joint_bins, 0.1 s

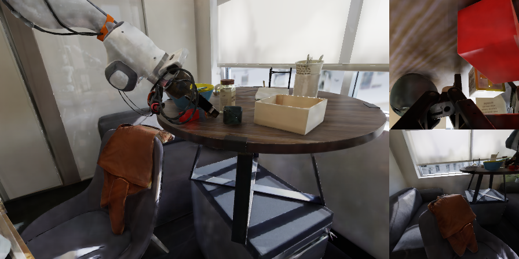R joints 47 17 -65 -132 67 186 -40, 572 -311 18, 56 -47 -68, 64 77 -1, 48. Camera 73 -610 186, 75 56 -36, 58 -81 -5

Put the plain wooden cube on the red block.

128 128 128 128 129 127 127 138
